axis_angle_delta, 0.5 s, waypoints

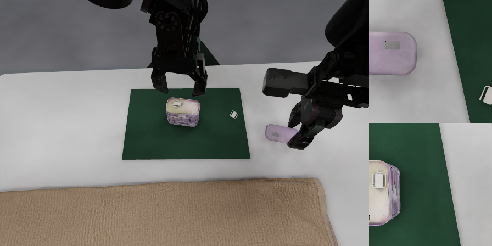R 399 -24 113, -5 1 -100, 20 98 0, 61. L 487 261 38, 0 0 -100, -96 27 0, 47. Camera 715 -23 559, -47 1 -88, 4 100 -1

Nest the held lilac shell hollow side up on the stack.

right position: -0.2 0.0 1.6; rotation: 0.78 0.41 -0.48 13.1; gripper: 6.2
left position: -1.0 -1.0 3.0; rotation: -1.00 -0.01 -0.07 11.6; gripper: 3.6
